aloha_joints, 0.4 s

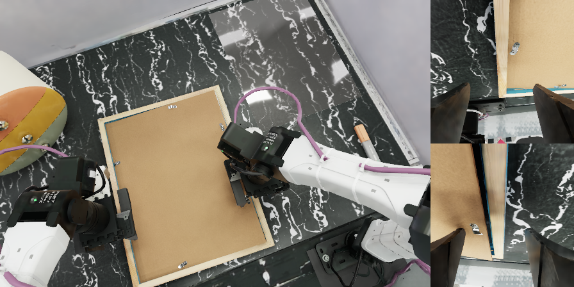R joints 37 97 60 -52 -6 40, 192 -117 38, -4 10 -99, -5 -99 -9, 69. L joints -19 93 65 -64 4 -15, 212 207 74, -5 -6 -100, -6 -100 7, 72. Camera 142 2 757, 27 -10 -96, -35 -94 0
[-0.333, 1.616, 1.127, -1.123, 0.075, -0.270, 0.84, 0.641, 1.686, 1.043, -0.912, -0.113, 0.695, 0.80]

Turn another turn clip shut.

[-0.333, 1.610, 1.127, -1.120, 0.082, -0.270, 0.84, 0.641, 1.697, 1.044, -0.920, -0.114, 0.694, 0.81]
